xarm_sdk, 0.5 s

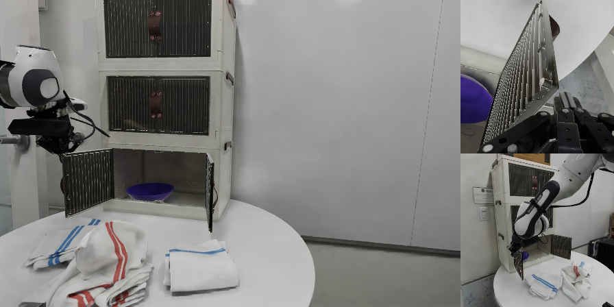R 682 292 217, 39 15 -91, -36 93 0, 0. Camera 47 -354 347, 98 16 -12, 16 -99 3
arm.set_servo_cartesian([682.1, 291.8, 217.2, 179.9, 24.5, -159.1])
arm.set_gripper_position(5)

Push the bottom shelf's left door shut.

arm.set_servo_cartesian([657.0, 216.1, 227.7, 180.1, 25.5, -163.3])
arm.set_gripper_position(0)
